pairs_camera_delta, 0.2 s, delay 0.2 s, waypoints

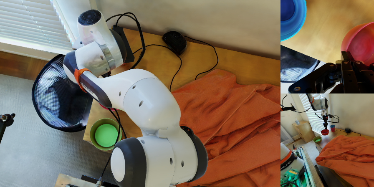R -120 -51 1285, 7 47 88, 31 83 -47, 2. Camera 1338, 0 -23 -97

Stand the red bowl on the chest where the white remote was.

position x=+6 y=-4 z=+34 rotation rx=-1.6 ry=+1.2 rz=-0.5 grip=-2
